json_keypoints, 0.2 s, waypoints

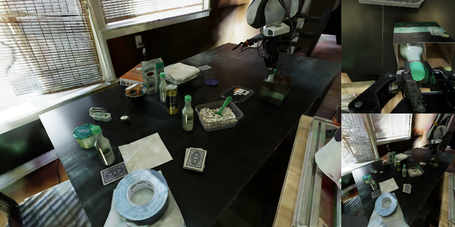R 289 -432 157, -29 3 -96, -9 -100 0, 26. Camera 186 503 520, 51 -63 -59, -80 -60 -5
{"arm": {"points": [323.3, -434.8, 272.2, 290.9, -409.0, 157.3, 286.8, -454.5, 157.3]}}

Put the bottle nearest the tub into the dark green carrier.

{"arm": {"points": [325.6, -435.8, 271.7, 292.0, -421.9, 156.9, 290.0, -442.1, 156.8]}}
